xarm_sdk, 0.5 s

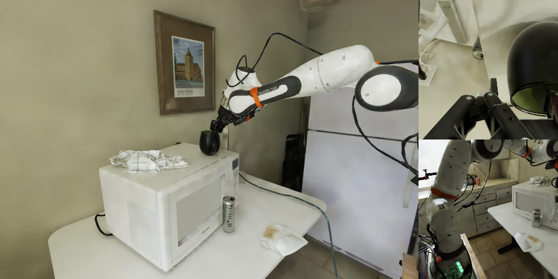R 852 -37 416, 57 -14 -81, -1 98 -18, 48. Camera 188 700 608, 68 -70 -23, -72 -70 -1
arm.set_servo_cartesian([851.7, -36.9, 416.4, -167.7, 33.8, -172.8])
arm.set_gripper_position(459)

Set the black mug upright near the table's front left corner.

arm.set_servo_cartesian([864.8, -39.6, 417.6, -168.2, 35.1, -173.0])
arm.set_gripper_position(465)
